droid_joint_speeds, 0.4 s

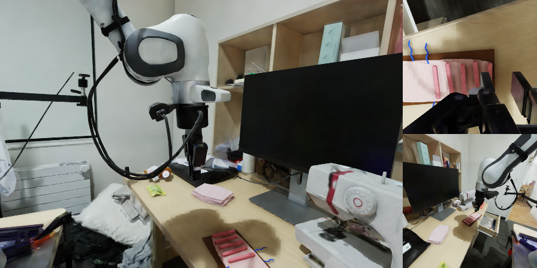R joints -7 -10 -3 -151 0 146 4, 437 -77 207, 8 0 -100, 23 97 2, 23. Camera 206 -477 374, 52 84 -15, 85 -52 3

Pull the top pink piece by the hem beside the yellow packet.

[-0.06, 0.39, -0.07, 0.25, 0.05, 0.06, -0.15, 0.75]
